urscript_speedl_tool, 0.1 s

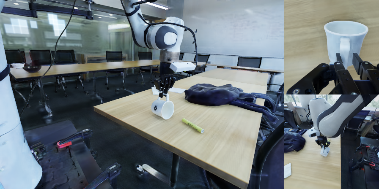R 113 230 708, -6 99 8, -79 0 -62, 27. Camera 345, 1 31 95, 100 -3 0

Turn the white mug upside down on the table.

speedl(in_tool([-0.001, 0.000, 0.000, 0.01, 0.68, 0.00]), a=5)
rq_move(178)
